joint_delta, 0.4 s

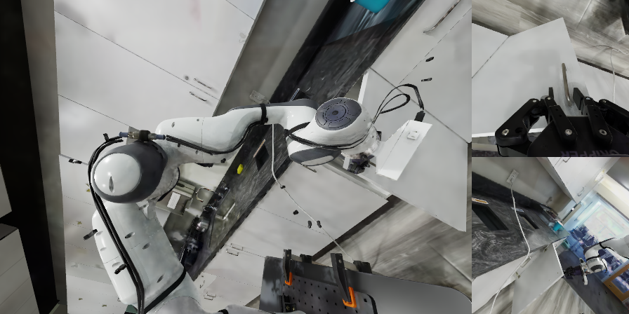R joints -15 39 -16 -119 73 143 -141, 513 -239 -90, 33 30 -89, -73 68 -4, 40. Camera 132 -454 406, 57 79 -21, 24 -40 -89

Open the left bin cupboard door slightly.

R557326475377422500624501
